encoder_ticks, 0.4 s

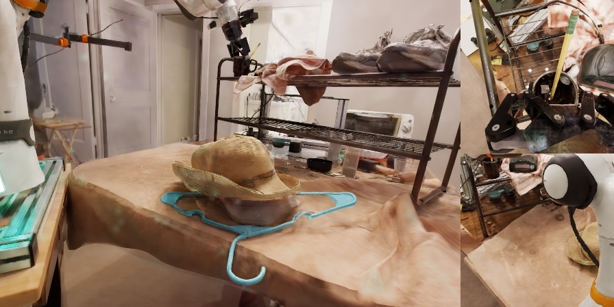R joints 8 30 24 -74 -31 122 -137, 744 293 374, 44 -5 -90, -8 -100 1, 74. Camera 188 -662 245, 47 85 -23, 88 -46 7
2139,2394,2317,1201,1693,3434,486,74

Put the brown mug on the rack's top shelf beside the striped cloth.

2133,2383,2317,1176,1695,3457,501,34
